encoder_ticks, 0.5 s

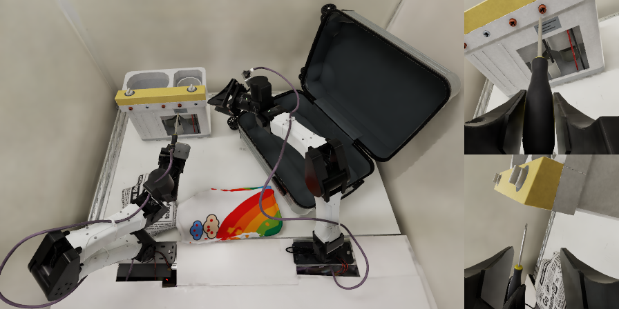R joints 28 115 96 6 -29 58, 461 64 274, 52 83 -21, 26 -39 -88, 51. L joints -41 54 20 35 -41 22, 300 204 229, 100 0 3, 1 -93 -36, 27. Camera -174 -17 949, 53 2 -85, 1 -100 -2
2363,3358,3136,2113,1716,2710,51,1576,2657,2278,2447,1577,2303,27

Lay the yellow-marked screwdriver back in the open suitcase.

2370,3354,3271,1810,1682,2339,50,1576,2657,2278,2447,1577,2302,0
